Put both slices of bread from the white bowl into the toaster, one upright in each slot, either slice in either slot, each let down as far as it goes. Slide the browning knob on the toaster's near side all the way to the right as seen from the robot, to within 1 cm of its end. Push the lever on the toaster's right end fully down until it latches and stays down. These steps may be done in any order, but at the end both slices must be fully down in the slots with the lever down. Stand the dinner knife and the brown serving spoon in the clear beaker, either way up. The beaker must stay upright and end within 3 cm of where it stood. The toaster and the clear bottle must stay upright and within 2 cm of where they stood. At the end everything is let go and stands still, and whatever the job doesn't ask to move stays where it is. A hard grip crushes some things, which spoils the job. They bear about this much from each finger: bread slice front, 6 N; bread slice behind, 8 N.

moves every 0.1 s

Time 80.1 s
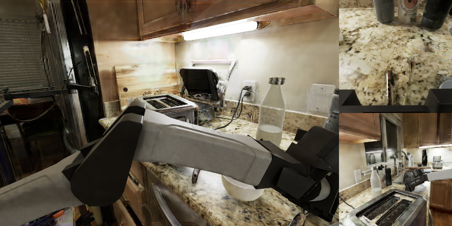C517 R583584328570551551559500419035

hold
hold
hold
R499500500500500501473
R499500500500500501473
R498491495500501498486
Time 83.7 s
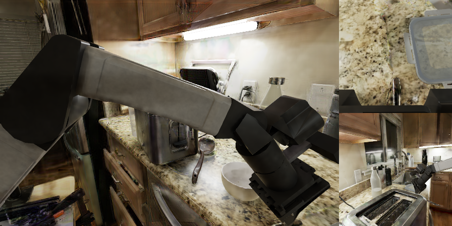C517 R558579316559579514519503402035

R511522498496500515500
R512515497497501505500
R504513496497501502500
R507511496
R510509496498501498500
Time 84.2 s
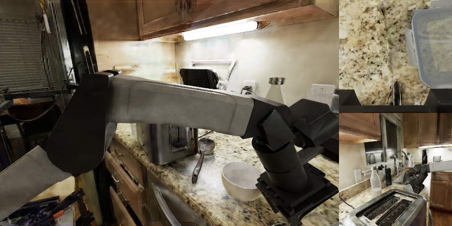C517 R559582316552584513519504402035

R511509497498501498500
R511509497498501497500
R512509496498501497500
R510509497498500498500
R509507498
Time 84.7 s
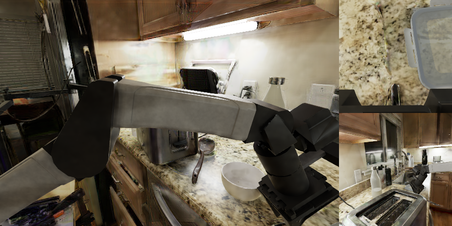C517 R560584316552585512518503402035

R507502498
R505497499
R503498499
R502498499
hold
